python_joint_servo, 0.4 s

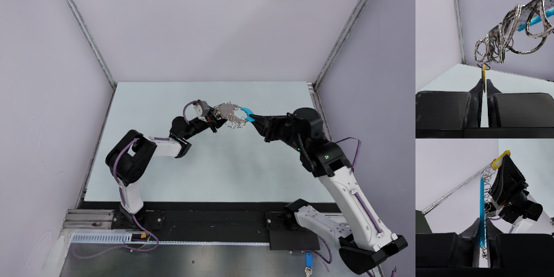R joints 26 52 66 -38 -6 112, 249 -126 377, 78 49 -40, -52 15 -84, 6. L joints -36 107 51 78 29 -12, 351 -58 270, 36 -87 34, -92 -38 1, 4. Camera -184 8 967, 52 2 -86, 1 -100 -1
right.servo_j([0.446, 0.900, 1.157, -0.662, -0.106, 1.962])
right.gripper.move(0.006)
left.servo_j([-0.626, 1.869, 0.891, 1.367, 0.511, -0.215])
left.gripper.move(0.004)

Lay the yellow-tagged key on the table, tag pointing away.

right.gripper.move(0.000)
left.servo_j([-0.625, 1.863, 0.892, 1.357, 0.511, -0.215])
left.gripper.move(0.000)
